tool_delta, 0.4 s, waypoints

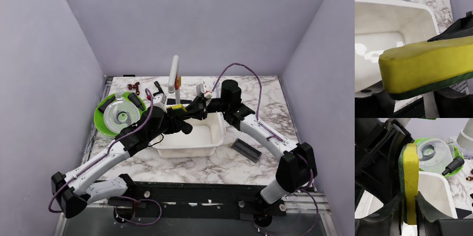R 11 664 443, -100 6 -4, -5 -12 99, 13. L -14 708 421, 54 44 72, 77 -60 -22, 36. Camera 974, -2 85 53, 100 3 0

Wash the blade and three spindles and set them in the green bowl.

R451494474504498508487 L499499500500500500464
